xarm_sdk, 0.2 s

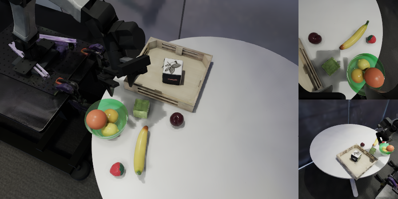R 449 -53 163, 36 -36 -86, -47 -87 16, 74. Camera 708 -401 770, -21 48 -85, 92 40 0
arm.set_servo_cartesian([448.6, -53.4, 162.6, 169.2, -28.7, -22.9])
arm.set_gripper_position(850)

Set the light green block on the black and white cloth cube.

arm.set_servo_cartesian([465.9, -29.7, 154.5, 172.4, -35.0, -44.6])
